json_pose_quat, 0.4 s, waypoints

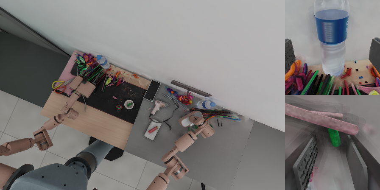R 560 -596 13, 0 0 -100, -74 67 0, 31. L 651 150 134, 95 -20 -24, -21 -98 -1, 81. Camera 534 -262 1249, 7 3 -100, 33 -94 0
{"right": {"position": [0.560, -0.596, 0.013], "rotation": [0.001, -0.406, 0.914, -0.001], "gripper": 0.031}, "left": {"position": [0.651, 0.150, 0.134], "rotation": [0.061, 0.784, -0.084, 0.612], "gripper": 0.081}}

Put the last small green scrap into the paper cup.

{"right": {"position": [0.560, -0.595, 0.012], "rotation": [0.002, -0.403, 0.915, 0.003], "gripper": 0.003}, "left": {"gripper": 0.082}}
